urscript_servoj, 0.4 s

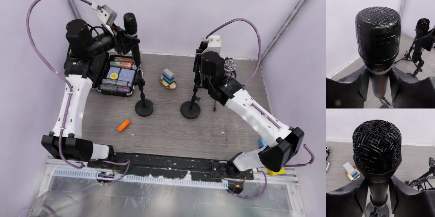R joints 40 83 82 -14 38 8, 393 -103 341, 98 3 -21, 4 -100 2, 34. L joints -1 76 90 -12 47 -1, 373 177 455, 67 -74 1, -74 -67 2, 34. Camera -165 33 912, 47 2 -88, 7 -100 1
servoj([0.6908, 1.4511, 1.4283, -0.2483, 0.6596, 0.1416]) # right
rq_move(153) # right
servoj([-0.0173, 1.3344, 1.5644, -0.2081, 0.8178, -0.0233]) # left
rq_move(155) # left

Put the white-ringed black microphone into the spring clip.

servoj([0.7111, 1.4171, 1.3355, -0.1620, 0.7062, 0.1376]) # right
rq_move(255) # right
rq_move(255) # left
